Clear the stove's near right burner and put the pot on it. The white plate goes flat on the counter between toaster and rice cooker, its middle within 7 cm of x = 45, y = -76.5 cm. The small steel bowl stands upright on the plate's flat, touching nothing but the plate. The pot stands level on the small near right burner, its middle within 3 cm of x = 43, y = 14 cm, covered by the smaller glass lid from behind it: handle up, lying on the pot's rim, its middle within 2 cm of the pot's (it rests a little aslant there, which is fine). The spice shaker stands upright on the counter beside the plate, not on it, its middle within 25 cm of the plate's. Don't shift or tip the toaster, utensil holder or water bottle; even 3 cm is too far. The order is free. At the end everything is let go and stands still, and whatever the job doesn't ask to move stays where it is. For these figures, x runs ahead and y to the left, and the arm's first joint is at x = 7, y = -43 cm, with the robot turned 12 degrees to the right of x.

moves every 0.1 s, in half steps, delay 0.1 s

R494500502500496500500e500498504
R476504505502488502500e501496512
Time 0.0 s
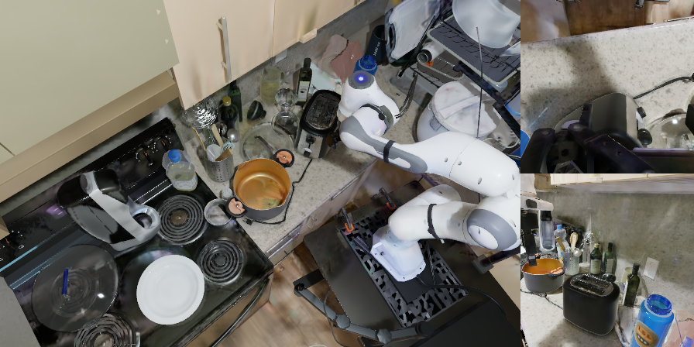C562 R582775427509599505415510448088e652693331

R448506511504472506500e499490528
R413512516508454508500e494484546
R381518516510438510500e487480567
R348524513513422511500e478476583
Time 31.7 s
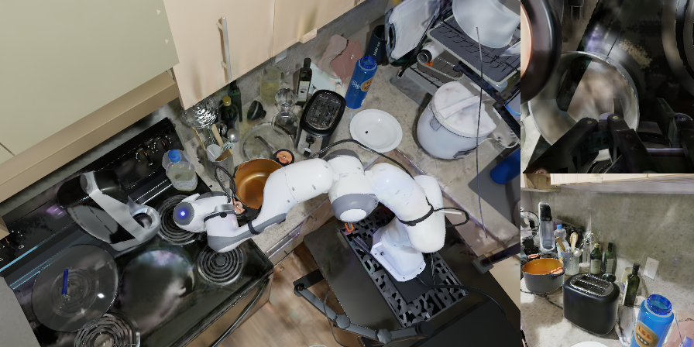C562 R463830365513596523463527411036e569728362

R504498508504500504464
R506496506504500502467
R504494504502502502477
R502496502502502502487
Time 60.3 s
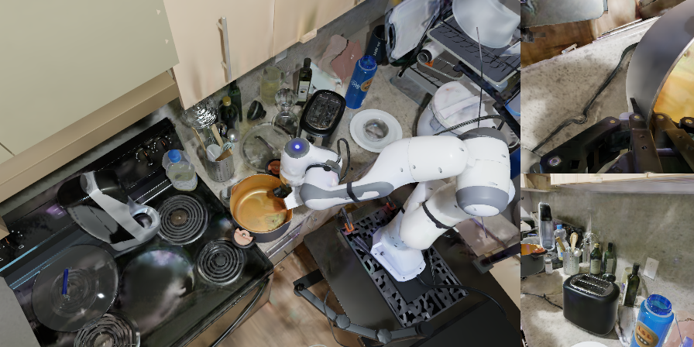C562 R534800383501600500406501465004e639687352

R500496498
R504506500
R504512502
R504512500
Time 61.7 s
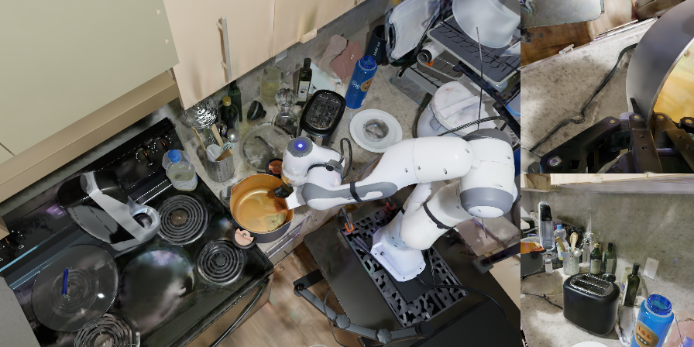C562 R534799382500600499407500464004e640687352

R422504468500470502496
R408508460500464500496
R412510464502466500496
R408512466502464500496
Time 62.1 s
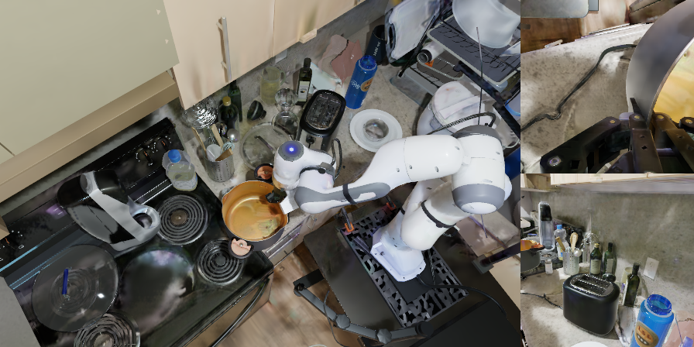C562 R525799377499600498412498452004e635687355

R408512468502462500496
R415512472502464500496
R410510468502464500496
R408510466502462500496
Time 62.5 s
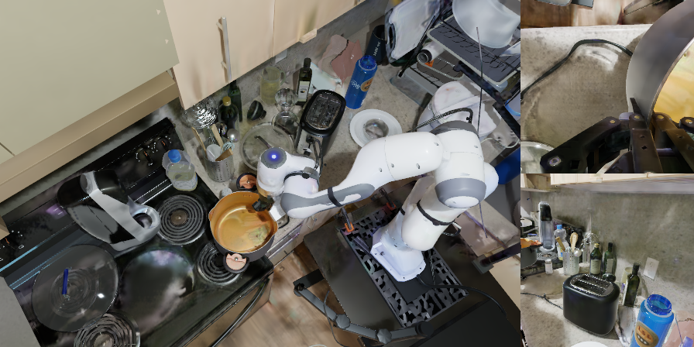C562 R513800371499600498422498437004e624688359

R416510468504464500496
R414510466502462498496
R412510464502462498496
R431508471502470498496
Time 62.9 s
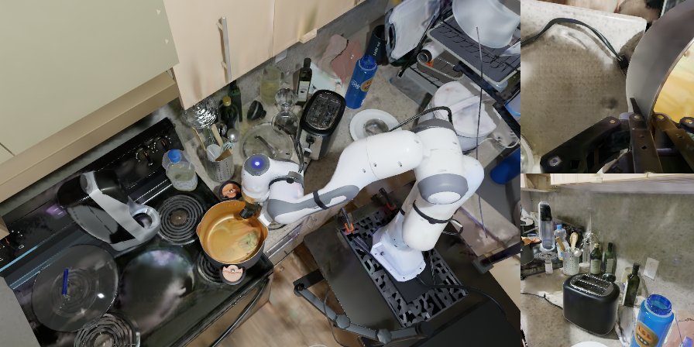C562 R499801366497600498437497423004e613691362

R434510469502470496496
R439510471502470496496
R455508476502476494496
R459516478502480494496
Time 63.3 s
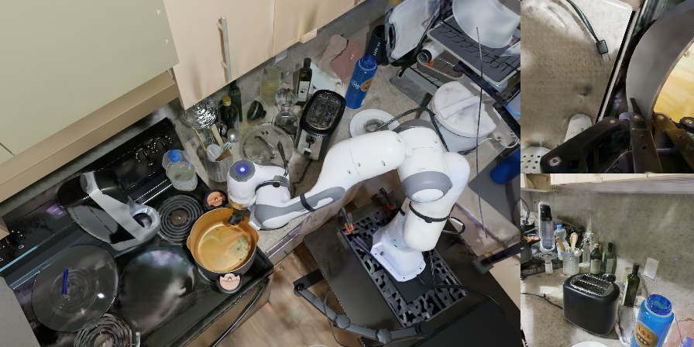C562 R490802361497600497448496415004e605695364

R467522480502482494496
R471526481502482496496
R481520485502486496496
R487520489502490496496
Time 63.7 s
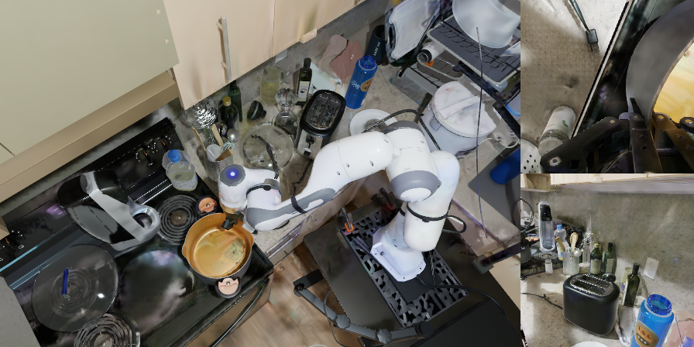C562 R485805360497600497454496411004e600697365

R492518490502494496496
R494518492502494496496
R496520492502494498496
R498516492
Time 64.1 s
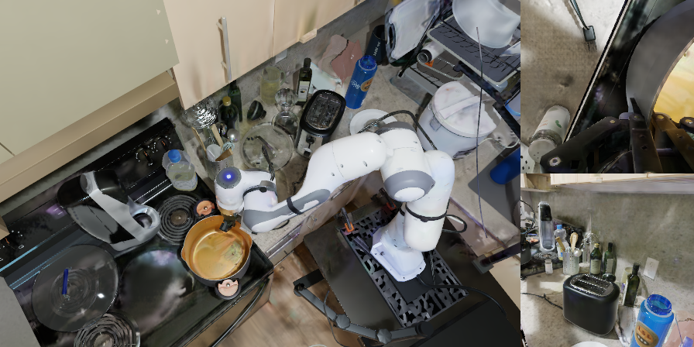C562 R484808359499600497456496410004e597699366

R500516492
R498518490
R498516490
R498512492
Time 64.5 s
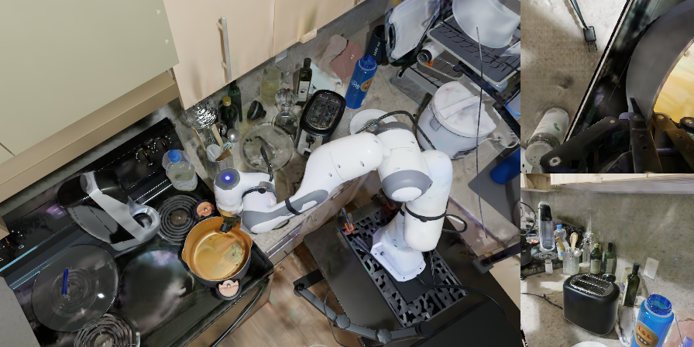C562 R484810359499600497457497410004e596700366

R500508492
R500504492
R500502494
R500502494502498500532
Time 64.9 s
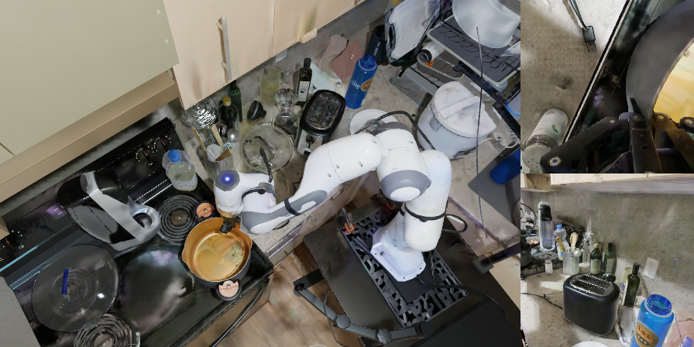C562 R483811359499600497457497410004e595700366

R500502492502498500532
R502502494502500500530
R516516501502500496521
R522526507502502494511
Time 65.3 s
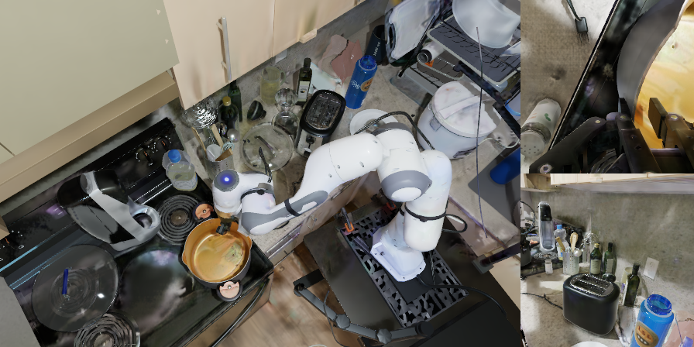C562 R481808357496600497459496409034e595700366

R522528509502502492500
R518522507502502494500
R512514503
R506506500
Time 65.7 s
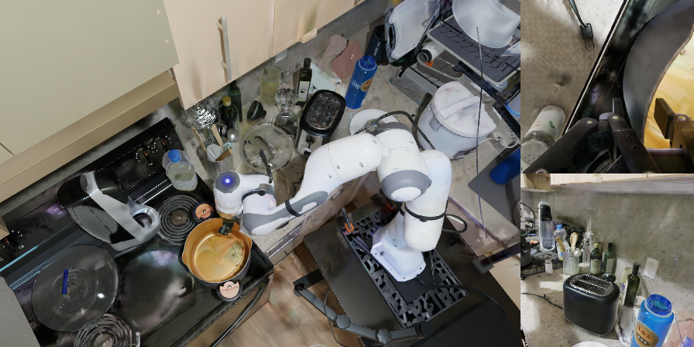C562 R483811358499600498458498409036e595700366

hold
hold
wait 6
R498470502
R498442502
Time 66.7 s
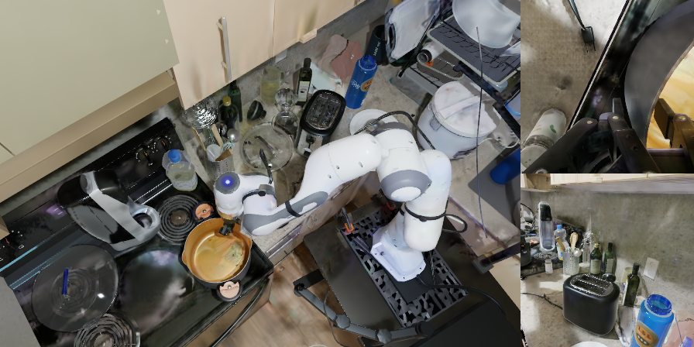C562 R484811358499600498458498409036e596700366

R505408520500508500509
R512382535500518500509
R519406559500526506520
R522438575502532510513
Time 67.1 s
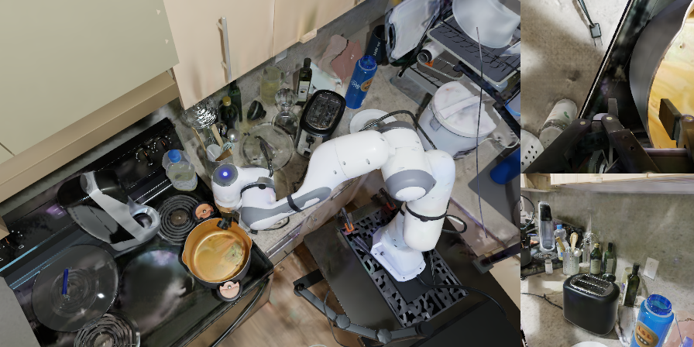C562 R483798363499600500452500412047e599698366

R521472565502528510511
R517512565507518518506
R507538564513510527500
R505540554515504527500
